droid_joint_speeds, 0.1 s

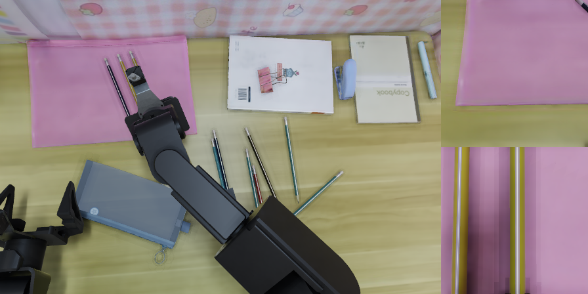R joints -46 -3 56 -52 -36 -23 57, 586 38 19, 47 15 -87, 35 -94 3, 6. L joints -5 -6 2 106 5 0 -33, 439 235 79, 93 0 -37, 0 -100 -1, 99. Camera 403 -47 624, 17 -7 -98, -6 -100 6

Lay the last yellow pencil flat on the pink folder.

[0.01, 0.00, 0.00, -0.03, 0.02, -0.01, 0.02, 0.99, 0.00, 0.00, 0.00, 0.00, 0.00, 0.00, 0.00, 0.01]
